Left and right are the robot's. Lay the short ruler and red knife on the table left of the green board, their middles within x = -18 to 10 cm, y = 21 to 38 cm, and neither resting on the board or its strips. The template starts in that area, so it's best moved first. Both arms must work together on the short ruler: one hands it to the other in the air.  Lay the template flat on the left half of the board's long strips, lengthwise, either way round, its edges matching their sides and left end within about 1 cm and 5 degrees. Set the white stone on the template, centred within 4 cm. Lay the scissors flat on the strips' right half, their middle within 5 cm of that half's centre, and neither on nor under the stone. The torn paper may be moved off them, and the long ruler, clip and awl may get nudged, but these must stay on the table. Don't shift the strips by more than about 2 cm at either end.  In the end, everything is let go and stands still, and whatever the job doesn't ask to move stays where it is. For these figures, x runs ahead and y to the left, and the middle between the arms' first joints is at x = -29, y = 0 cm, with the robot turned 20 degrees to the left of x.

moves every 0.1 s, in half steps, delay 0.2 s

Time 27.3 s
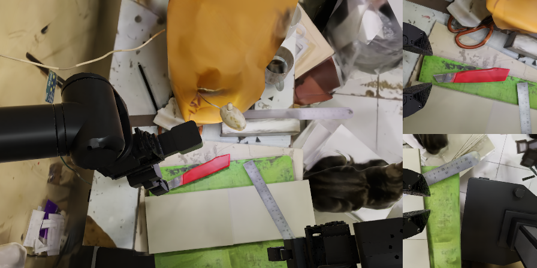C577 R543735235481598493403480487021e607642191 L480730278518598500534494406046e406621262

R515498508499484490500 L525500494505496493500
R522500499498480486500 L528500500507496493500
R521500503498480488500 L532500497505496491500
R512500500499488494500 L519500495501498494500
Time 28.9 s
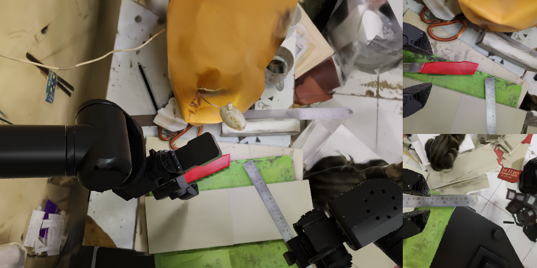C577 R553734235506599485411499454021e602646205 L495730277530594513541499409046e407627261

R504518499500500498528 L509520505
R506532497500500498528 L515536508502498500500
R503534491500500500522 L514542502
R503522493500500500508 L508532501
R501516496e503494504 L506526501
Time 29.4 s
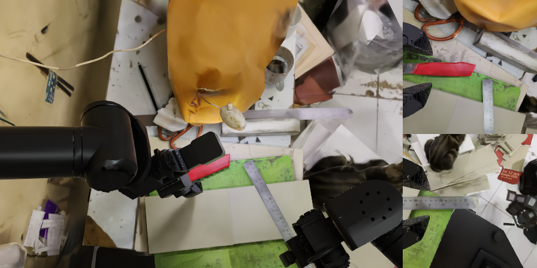C577 R554738235507599486411500454045e601647205 L497734279531594514541500409046e409629261

R499514496e503492508 L504522501
R504512497 L504522499
R500508498 L502516500
R500508498 L502514500
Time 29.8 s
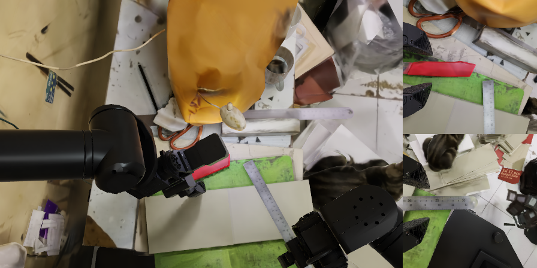C577 R555741234507599486411500454049e601647205 L498738279531594514542500409046e411631261

R499510496 L502514500
R499510496 L504514499
R497510496e503490508 L504514499
R497508496e505488509 L502512500
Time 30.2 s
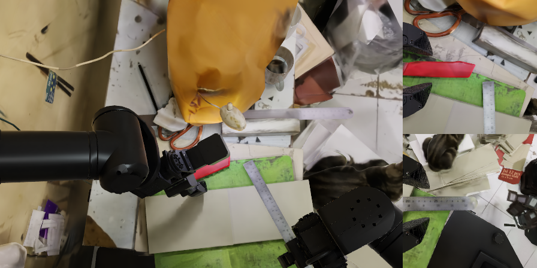C577 R555743234507599486411500454049e601647205 L499741280531594514542500409046e413633261

L500508498
L497504496
hold
hold
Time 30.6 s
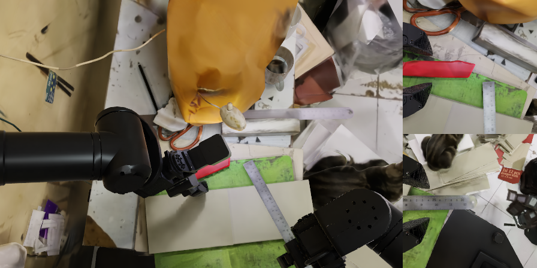C577 R555744234507599485411500454049e602646206 L500743280531594514542500409046e414634261

R500500500500500502460 L498502498500500500460
R500500500500500500460 L498502498500500500460
R502500500500500500460 L498500498500500500462
R498500498498500502475 L498500500500500500472
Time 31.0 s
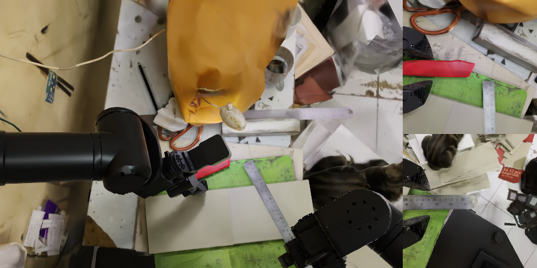C577 R555744234507599486411500454033e602646206 L500743280531594514542500409034e414634261

R500500500500500500475 L498500500500500500472
R502500502500500500475 L498500500500500500472
R500488500 L494476499500506500490
R500476500 L490452498500514500490
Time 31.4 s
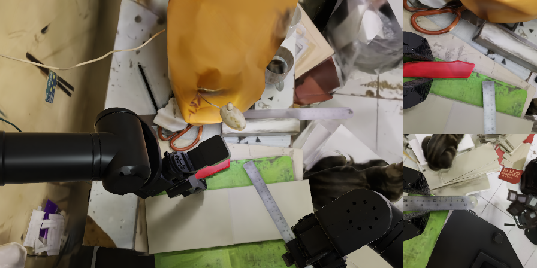C577 R555744234507599486411499454026e602645206 L500743280531594514542500409029e414633261

R496468503 L486458502500528500490
R492468503 L480478501502536500490
R479474505 L471494496502538500490
R467482507 L471498492500540500490
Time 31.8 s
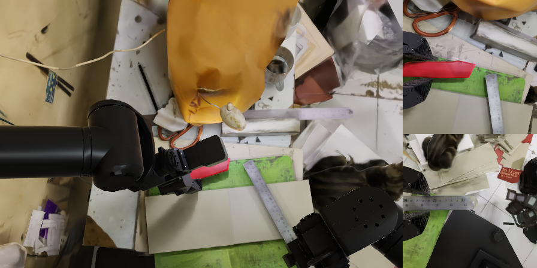C577 R554740233507599485411499454026e602644206 L497737279533594509528499404029e411628262

R455490507 L471498494500540500490
R453496507500500500490 L471496494500538502490
R452498505 L469498495500538502490
R454498505500502500490 L473496494502540500490
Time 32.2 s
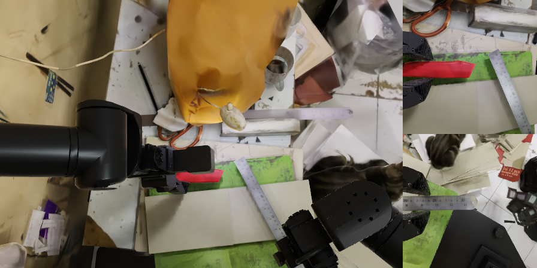C577 R548737235507599485411500454026e601645209 L492737277534594499499499400029e408622263

R455498507 L469498495502538500490
R453498507 L469498495500538500490
R453498507 L469498495500538502490e503470504
R455498507500502500490e480504529 L469500499500538502490e507472505
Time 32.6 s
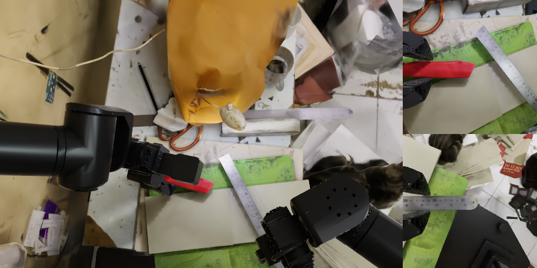C577 R539736236507599485410500455026e596649213 L486737275533594490471500404029e406617263

R455498507e482500531 L471500498500540502490
R455496509 L469500499502540502490
R453496507500500502490 L471498496502538500490
R455498507 L471498496500538500490
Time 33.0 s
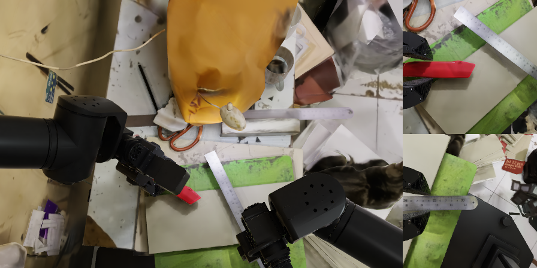C577 R529736237507599485410500457026e592651218 L480737273528594481445500417029e406613264

R455498509500502500490 L471498498500538500490
R455498509e475498534 L472498500502540502490
R455498509500504500490e475492538 L473498498502540502490
R457498512 L473498498500538500490
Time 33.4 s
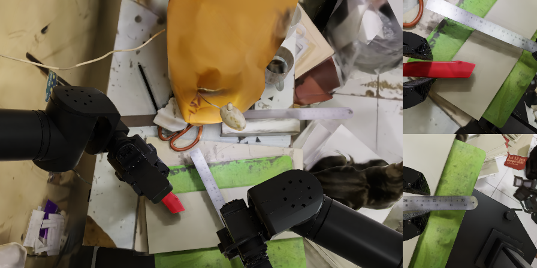C577 R520735239506599485409499458026e586654222 L474737271522594474423500436029e407612264

R455498511 L471498498500538500490
R455498509500502500490 L471502498500538500490
R455500511500504500490 L473504494500540500490
R455500511e471490535 L471508494500540502490
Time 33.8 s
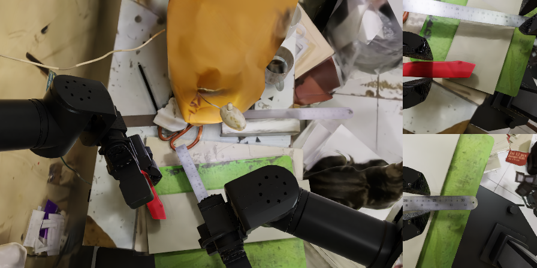C577 R512735240506599485409500459026e581654228 L469737271515594469410500457029e408612264

R455498511500504500490e471484539 L467514493500538502490
R458498514 L462520492500538500490
R463500510500502500490 L464528491500532500490
R471500508 L471530492500524500490
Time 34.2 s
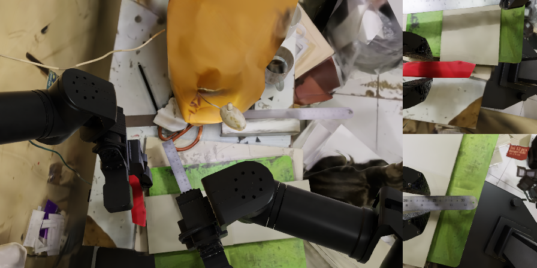C577 R502735242506599485407500462026e574653234 L462739269504594466401500488029e412614265

R481498507500502500490e485486520 L478528491500518500490
R483498507e489480522 L481522493500514500490
R491498505 L489516496500508500490
R488500504500502500490 L496512499e491520495
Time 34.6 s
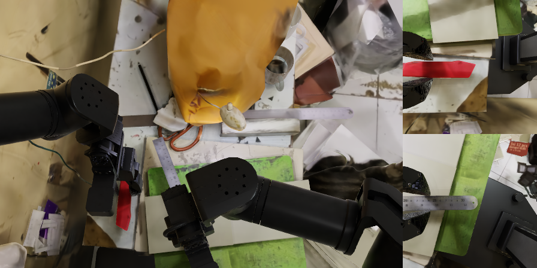C577 R496735244505599484407499464026e570653237 L455744267498594466400500505029e414618265

R486500504 L502510500e491522495
R484500504e488488516 L506508499
R486500504e489484518 L504508501
R491500505 L502508502500502500490
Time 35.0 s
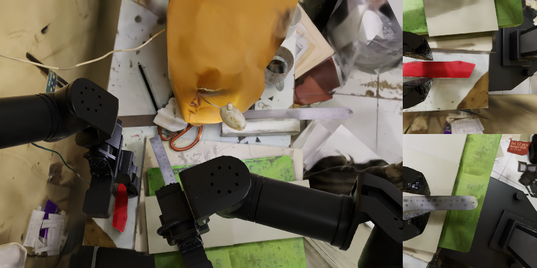C577 R494735244505599484406499465026e568652239 L454747267497594466400499507029e413621264

R488500504502502500490 L504508499
R488498504 L506508499
R492498503 L506504499e493514497
R496500501e495492509 L506500501e491510497
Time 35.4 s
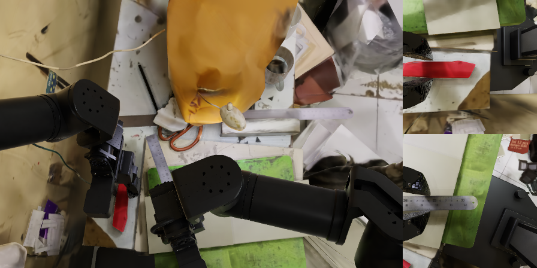C577 R491735245505599485406499465026e566650241 L453749267497594467400499508029e413623264

Re497490509 L506498501
L504498501
hold
hold
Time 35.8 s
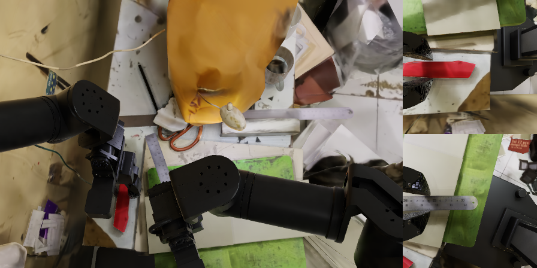C577 R491735245505599485406500466026e565649242 L454749267497594466400499508029e413624263

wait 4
L500500502500500500521
L500500502500500500521
L500500500500500500519
L500500500500500500509
hold
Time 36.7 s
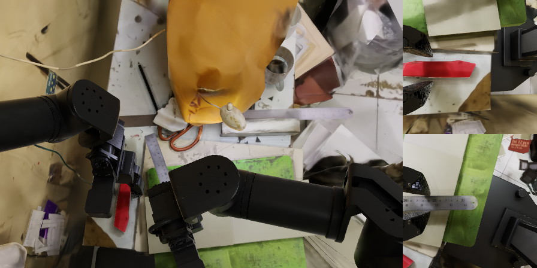C577 R491735245505599485406499465026e565649242 L454749267497594467400499508044e413624263

hold
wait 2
L505464519500498500500
L510426537500494498500
L527412557500480498500
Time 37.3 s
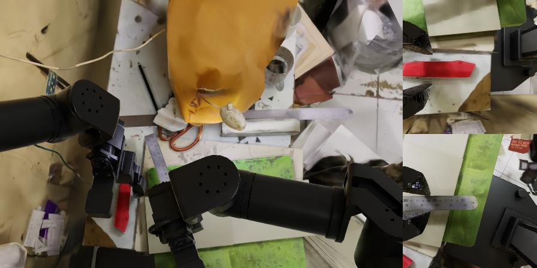C577 R491735245505599485406499465026e565649242 L454748267497594466400499508050e412623264

L537418557498470498500
L550438549498466498500
L555450542498466498500
L564472521498468498500
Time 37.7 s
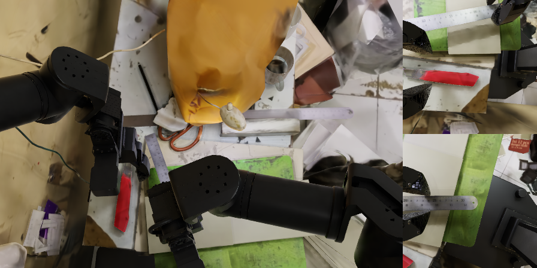C577 R491735245505599485406499465026e565649242 L460733275503593464400500492050e412617264

L566488510498472500500
L552494496496482501500
L539508492498488498500
L529518490498490498500
